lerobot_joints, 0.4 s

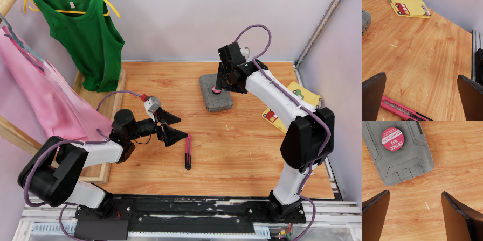R joints 25 106 95 -43 22 27, 435 -160 177, 64 -12 -76, -17 -98 1, 65. L joints -27 84 24 61 45 -23, 258 33 177, 32 -95 0, -87 -29 40, 87. Camera -118 11 854, 51 3 -86, 2 -100 -2
{"right_j1.pos": 24.7, "right_j2.pos": 106.1, "right_j3.pos": 94.7, "right_j4.pos": -43.1, "right_j5.pos": 22.4, "right_j6.pos": 26.7, "right_grip.pos": 73, "left_j1.pos": -26.6, "left_j2.pos": 84.3, "left_j3.pos": 24.0, "left_j4.pos": 60.9, "left_j5.pos": 45.4, "left_j6.pos": -23.2, "left_grip.pos": 99}

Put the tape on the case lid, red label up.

{"right_j1.pos": 24.8, "right_j2.pos": 105.9, "right_j3.pos": 95.5, "right_j4.pos": -43.3, "right_j5.pos": 22.6, "right_j6.pos": 26.6, "right_grip.pos": 74, "left_j1.pos": -26.6, "left_j2.pos": 84.3, "left_j3.pos": 24.0, "left_j4.pos": 60.9, "left_j5.pos": 45.4, "left_j6.pos": -23.2, "left_grip.pos": 100}
